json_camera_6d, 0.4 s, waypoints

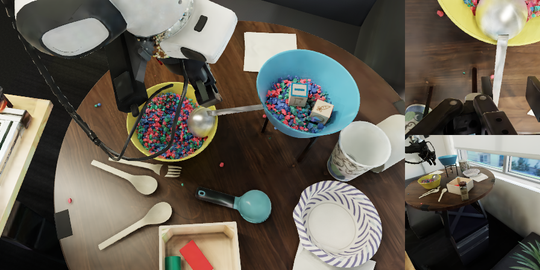R 16 -77 609, 33 35 88, -26 -86 44, 35. Camera 668, 0 -45 -89
{"arm": {"position": [0.016, -0.077, 0.609], "rotation": [-0.907, 0.376, 0.187, -0.264, -0.857, 0.443], "gripper": 0.035}}

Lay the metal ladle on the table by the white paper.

{"arm": {"position": [0.034, -0.073, 0.637], "rotation": [-0.897, 0.403, 0.180, -0.297, -0.854, 0.427], "gripper": 0.036}}
